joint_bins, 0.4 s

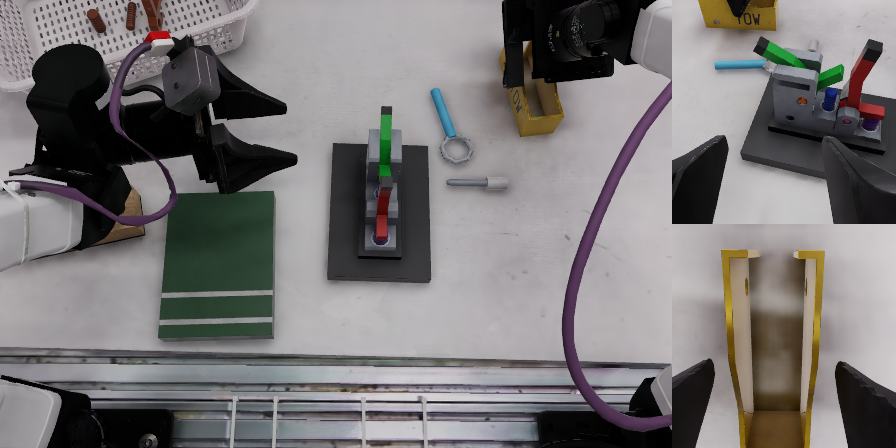R joints 9 112 79 -25 0 2, 452 -237 53, 53 7 -85, 13 -99 0, 74. L joints -12 89 34 46 65 8, 308 82 152, 21 -97 -7, -98 -22 0, 60. Camera -3 17 690, 36 1 -93, 1 -100 -1

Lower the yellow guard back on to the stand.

129 128 127 128 129 128 102 128 128 128 128 128 128 182
